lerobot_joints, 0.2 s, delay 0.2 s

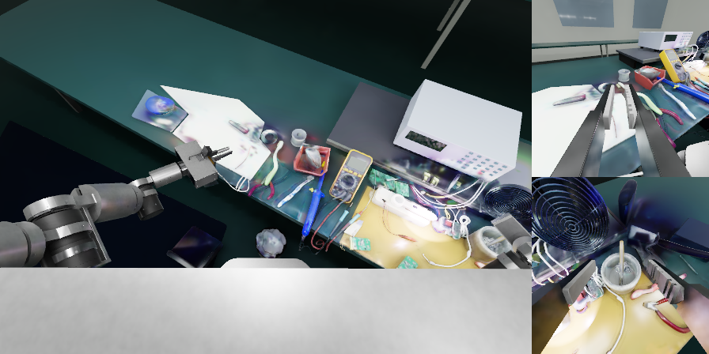R joints 78 -65 68 98 -29 -80 -81, 261 -694 182, 32 -65 -69, -90 -43 -1, 55. L joints -115 -98 151 -6 0 -52 -19, 557 130 158, 56 -80 -22, -82 -57 1, 12. Torso joints 33. Base. Camera 83 2 870, 47 0 -88, 0 -100 0
{"right_j1.pos": 77.9, "right_j2.pos": -65.3, "right_j3.pos": 67.6, "right_j4.pos": 97.9, "right_j5.pos": -29.3, "right_j6.pos": -79.7, "right_j7.pos": -81.3, "right_grip.pos": 71, "left_j1.pos": -115.4, "left_j2.pos": -97.6, "left_j3.pos": 151.3, "left_j4.pos": -5.9, "left_j5.pos": -0.3, "left_j6.pos": -51.7, "left_j7.pos": -19.4, "left_grip.pos": 15, "t1.pos": 32.9, "forward.pos": 0.0, "left.pos": 0.0, "turn_left.pos": 0.0}

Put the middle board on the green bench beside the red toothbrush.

{"right_j1.pos": 78.3, "right_j2.pos": -66.0, "right_j3.pos": 67.2, "right_j4.pos": 97.5, "right_j5.pos": -27.2, "right_j6.pos": -80.1, "right_j7.pos": -82.3, "right_grip.pos": 69, "left_j1.pos": -115.4, "left_j2.pos": -97.6, "left_j3.pos": 151.3, "left_j4.pos": -5.9, "left_j5.pos": -0.3, "left_j6.pos": -51.7, "left_j7.pos": -19.4, "left_grip.pos": 15, "t1.pos": 32.9, "forward.pos": 0.0, "left.pos": 0.0, "turn_left.pos": 0.0}
